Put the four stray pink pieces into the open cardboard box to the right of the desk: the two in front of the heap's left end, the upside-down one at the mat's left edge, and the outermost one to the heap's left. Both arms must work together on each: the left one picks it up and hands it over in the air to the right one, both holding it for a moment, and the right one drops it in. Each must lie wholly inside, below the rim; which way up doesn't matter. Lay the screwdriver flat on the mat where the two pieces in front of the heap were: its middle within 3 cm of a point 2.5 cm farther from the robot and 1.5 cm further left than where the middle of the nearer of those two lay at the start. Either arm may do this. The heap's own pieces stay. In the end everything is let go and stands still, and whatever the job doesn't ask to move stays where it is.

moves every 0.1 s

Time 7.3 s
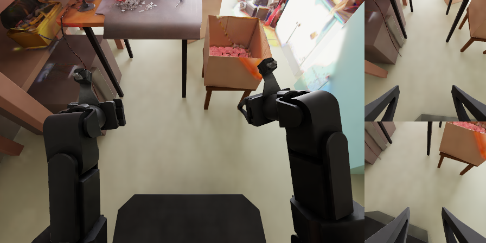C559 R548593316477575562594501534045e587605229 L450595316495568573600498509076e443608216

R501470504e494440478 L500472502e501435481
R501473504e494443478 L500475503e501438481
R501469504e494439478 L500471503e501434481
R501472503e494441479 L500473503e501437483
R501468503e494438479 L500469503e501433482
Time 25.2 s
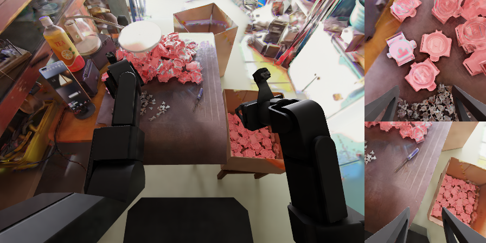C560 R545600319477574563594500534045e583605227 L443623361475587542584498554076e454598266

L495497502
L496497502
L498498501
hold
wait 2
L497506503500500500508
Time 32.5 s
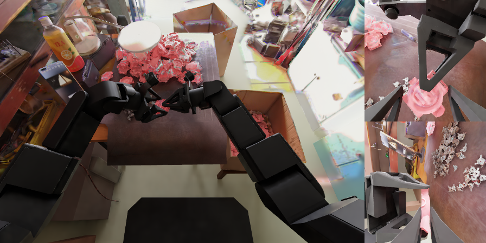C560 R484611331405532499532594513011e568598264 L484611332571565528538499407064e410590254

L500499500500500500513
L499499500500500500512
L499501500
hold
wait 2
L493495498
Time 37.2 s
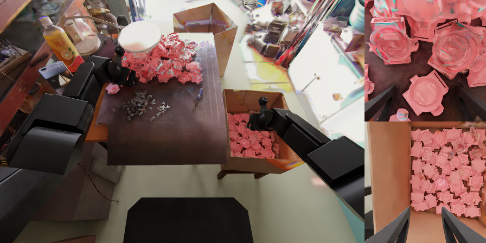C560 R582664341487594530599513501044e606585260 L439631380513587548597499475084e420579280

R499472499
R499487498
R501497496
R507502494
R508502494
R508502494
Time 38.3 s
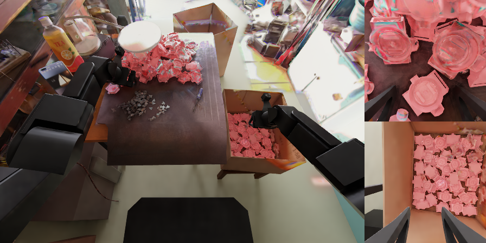C560 R581659341487594532599513502044e609584257 L438631380513587548597499475084e420579280

hold
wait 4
R497492498499500502500 L500498501500500500460
R494485497499499504500 L500499501500500500460
R486466496500497508500 L500499500500500500460
R480452493499496511500 L500500499500500500466
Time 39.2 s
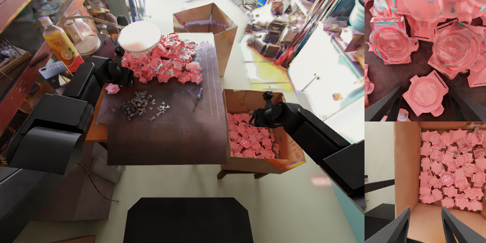C560 R578652338478594527598522502044e612583255 L438631380513587548597499475066e420580280

R470443494501495513500 L499491498500500500466
R463442496501495515500 L499482497500500500466
R456446495500494517500 L503472481505508498490
R455449495500494517500 L506472462507515495490
R454452495500494517500 L501483443508520496490
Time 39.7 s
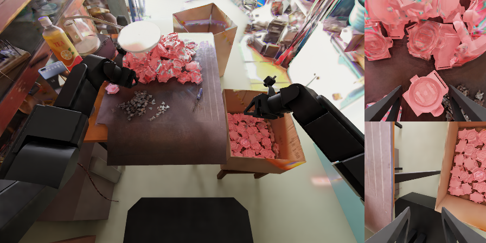C560 R561627333452585521587548508044e614582252 L446624370526584547591495459066e416584271

R450453495500494517500 L501486440510523495490
R443457497499494519500 L511485441511524495490
R438458498500493520500 L516486443509522496490
R437465502500494519500 L525485446508521495490
R435468504500494520500e473509522 L529484449508519496490
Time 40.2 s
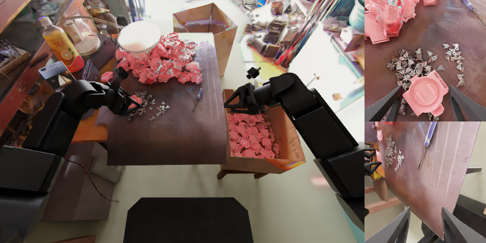C560 R535610329425565511566574512044e605587255 L457620341554574541566494425066e405588250

R432479506499494520500e468510523 L534484451507517497490
R435492505498493516500 L539484452507517496490
R431500505496494518500 L546483463506518496490
R430502505497495518500 L550484474505518497490
R437505506497496513500 L541485501504512497490
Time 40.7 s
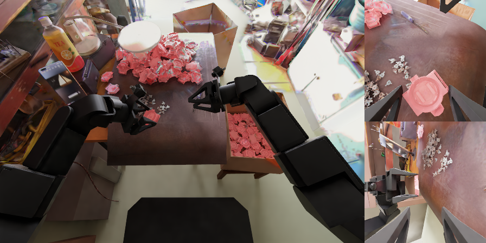C560 R504607330408539502539591514044e588594261 L477615323568567530542497409066e405590244

R442508505497497509500 L534486523504507497490
R453508505498498505500 L517488530503502499490
R461508503 L507497520
R474506503 L502501507
R481502503 L501501502
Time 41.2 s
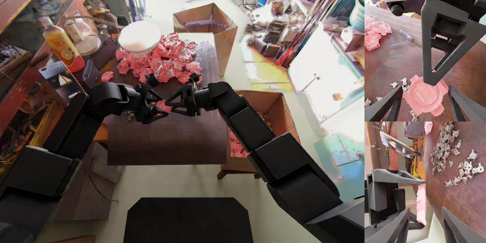C560 R487611330405532499532594512044e575597265 L485611331571564528538499407066e411591253

R488499504 L499498503
R492496504 L499498503
R493495504 L500498503
R493495504 L499498503
R493495504 L500498502
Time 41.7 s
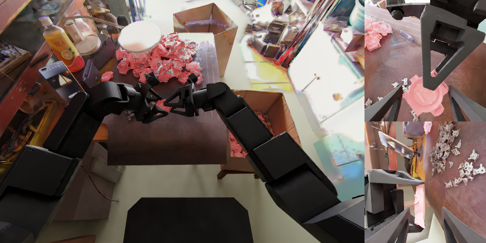C560 R486612330405533499532594512044e574597265 L485611331571564529538499408065e411591253

R493495504
R494496502
R497499500
hold
hold
hold
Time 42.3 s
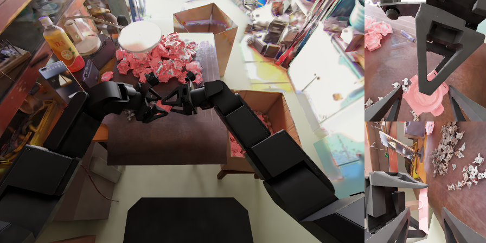C560 R485611331405533498532594513044e573596266 L485611331571564529538499408065e411590254

R500499500501500500460
R500499500501500500460
R500499500500500500470
R501500500499500500490
R501500500500500500490
R501500501500500500491
R501500500
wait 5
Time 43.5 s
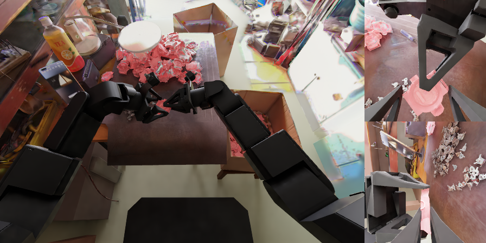C560 R484611331405532499532594514011e573596266 L485611331571565529538499408065e411591254

L500499500500500500514
L500499500500500500512
L500499500500500500511
R499497500
R499497500
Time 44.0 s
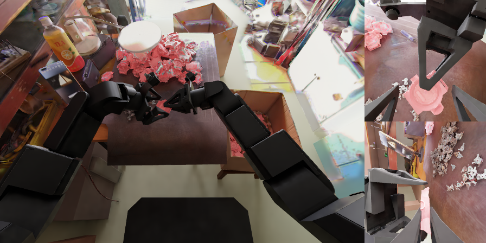C560 R485611331406533499532594513011e573596267 L485611331571565529538499408076e411590253

R499497500
R500497500
R500497500 L493494498
R500498500 L487489495
R509494500 L471491500499490501500
R518491500 L454494507497479503500
R544494502502502494491 L450504508494474504500
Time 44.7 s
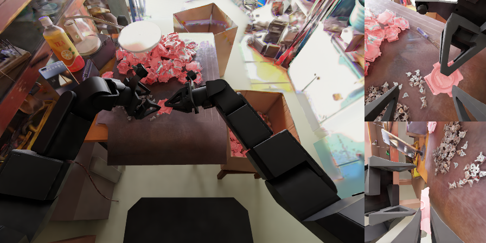C560 R488609331406533497533593514011e577595266 L475607335564566539555496417076e409591250

R567501504502505487491 L456511507493473503500
R580506504504507480491 L459511512494471503500
R579509502505508478491 L462510513494471502500
R575512498505507478491 L469510514493472501500
R575516497504506477491 L468510515493472501500
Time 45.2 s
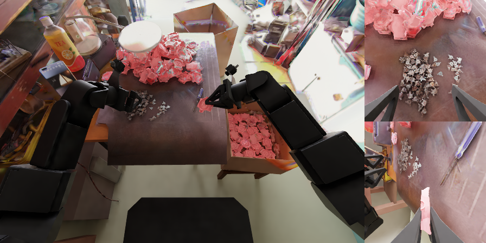C560 R524612334424564512565575514011e599588262 L454613343534575557590493456076e413595244

R575522498503507477491 L468510519494472501500
R573526500503507476491 L467511522493472502500
R569537499502507476491 L468512526492471501500
R565543499502507477491 L468509531494471501500
R563554499501507477491 L470512530493472501500
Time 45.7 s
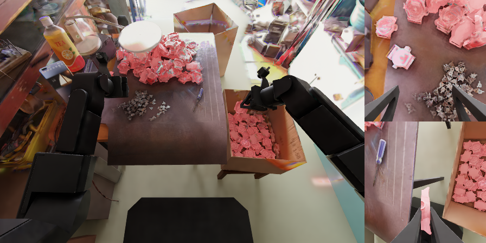C560 R558625339458586528591541510011e614580257 L437617356500582558600495507076e424597253

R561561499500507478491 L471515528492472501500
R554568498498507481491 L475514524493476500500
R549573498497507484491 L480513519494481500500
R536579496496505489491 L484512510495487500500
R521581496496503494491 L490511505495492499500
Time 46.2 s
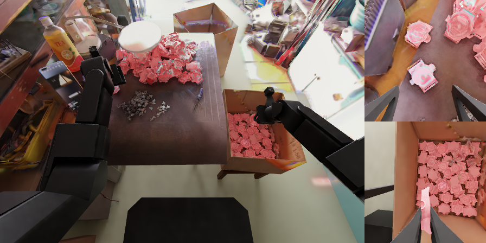C560 R580656342485593534599515503011e612581258 L428621366481586547592499540076e432594267

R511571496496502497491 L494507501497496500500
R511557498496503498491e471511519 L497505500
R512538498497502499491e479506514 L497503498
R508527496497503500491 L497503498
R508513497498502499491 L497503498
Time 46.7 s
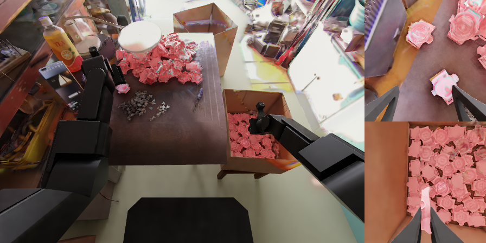C560 R583676342487594532599514502011e602585265 L427622366480587546591499542076e432593268

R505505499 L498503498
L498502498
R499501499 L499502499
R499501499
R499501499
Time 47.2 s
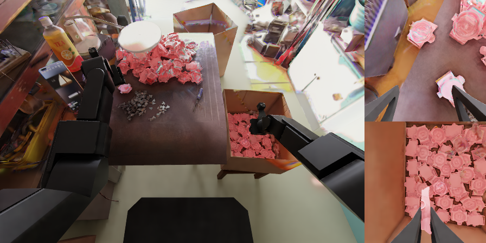C560 R584677342487594531599513501011e601585266 L426622366480587545591499542076e432593268

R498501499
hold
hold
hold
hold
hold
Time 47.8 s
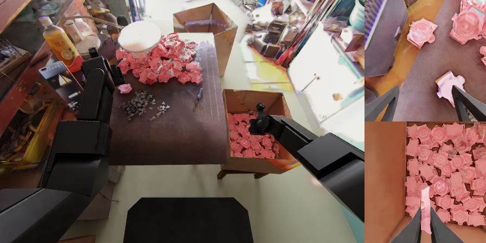C560 R583677341487594531599513501011e601585266 L427622366480587545591499542076e433594268

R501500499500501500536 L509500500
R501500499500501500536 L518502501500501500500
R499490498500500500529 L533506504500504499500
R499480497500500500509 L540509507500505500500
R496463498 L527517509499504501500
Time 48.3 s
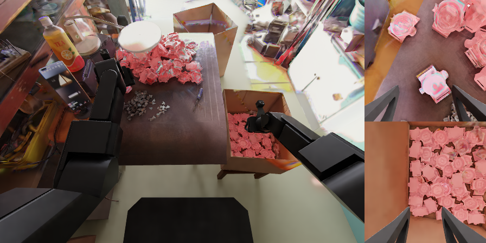C560 R581672342487594530599513501044e602585264 L437625367481587546591499541076e438594269

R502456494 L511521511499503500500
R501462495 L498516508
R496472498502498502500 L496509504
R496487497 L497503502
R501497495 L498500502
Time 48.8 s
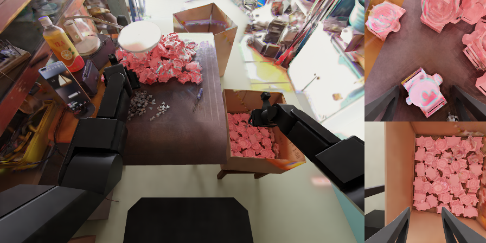C560 R580659342486594532599514502044e609583259 L438631370481587546592500539076e440594271

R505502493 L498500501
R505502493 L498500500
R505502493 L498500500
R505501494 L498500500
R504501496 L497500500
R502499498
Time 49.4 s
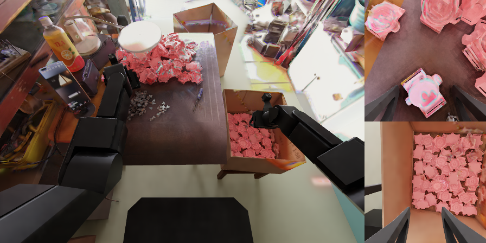C560 R582660341486594531599514502044e610583258 L439631370482587546592499539076e440594271

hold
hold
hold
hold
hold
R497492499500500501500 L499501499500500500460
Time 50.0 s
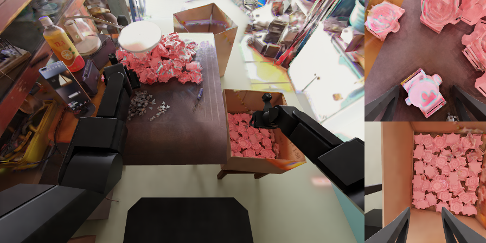C560 R582659340486594531599514501044e610583257 L438631370482587546592499539070e440594271

R494484497500499503500 L500501500500500500460
R484466495500497508500 L500498500500500501467
R478452493499496512500 L499499498500500501479
R469443495500495514500 L500489497500500501479
R463442497501494515500 L502480495500501501479
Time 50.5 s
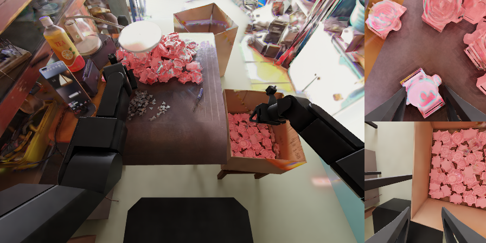C560 R573641336468591525595532504044e615581253 L439631369483588544592499539052e439594270

R455446496501494516500 L508470487505512500490
R455450494500494516500 L514465478509523499490
R453452494499494517500 L511476465510528500490
R451453495499494518500 L512482465511531500490
R442456497500493519500 L514483467511532500490
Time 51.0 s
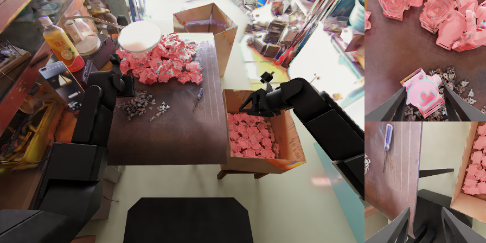C560 R553619331441579517581558509044e614582253 L448622357511583555599490494052e428598255

R438458498500493520500 L515484467511532500490
R435464501499494520500 L518485467510532500490
R435468505500494520500 L520488466509532500490
R432479506499494520500e466512522 L527488468509532500490
R433489506499494519500e464511521 L531490468508532500490
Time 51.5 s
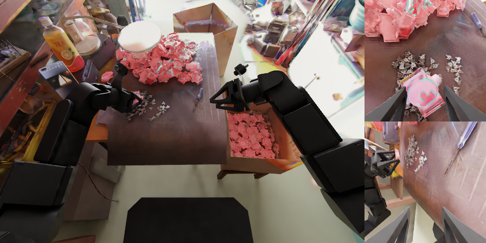C560 R523606330416554508554583514044e600590258 L459616343548572551579491439052e412594246

R436500506497494516500 L543489470508532499490
R432502505496495517500 L549488474508531500490
R435505505497495513500 L550487481507527499490
R440507505498496510500 L545484490507522499490
R453508505498498505500 L532487494505515499490
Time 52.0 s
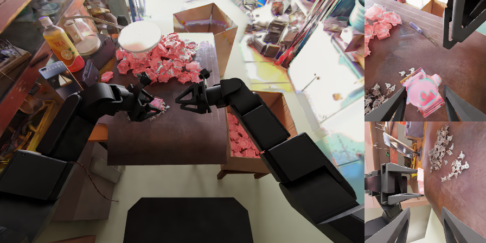C560 R494608331406533499533593514044e581595264 L479612332568566532544498410052e409590251

R461509503 L523494494502510500490
R474505502 L515497496501505500490
R481501503 L511496499
R489498504 L507497499
R492496504 L507497499
